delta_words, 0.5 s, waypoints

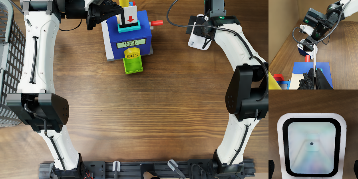R 285 812 498, 15 86 48, 96 0 -28, 103. L -49 556 408, 94 28 17, 17 2 -98, 3. Camera 903, 0 96 29, 100 0 0

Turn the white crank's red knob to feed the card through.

R right 3 down 30 away 10 tipnear 1 ccw 1 open 1 L right 2 down 13 near 5 tipaway 0 close 3
